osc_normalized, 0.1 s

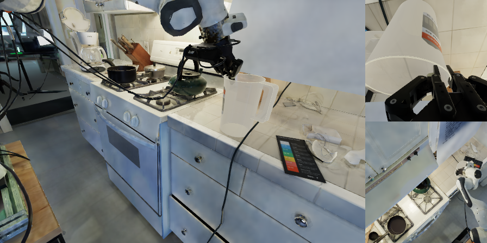R 731 -441 185, 49 -12 -86, 19 98 -3, 18. Camera 143 -756 354, 65 60 -47, 69 -73 2

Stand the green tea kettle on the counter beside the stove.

[-0.008, 0.006, 0.043, 0.000, 0.000, 0.000, -0.34]
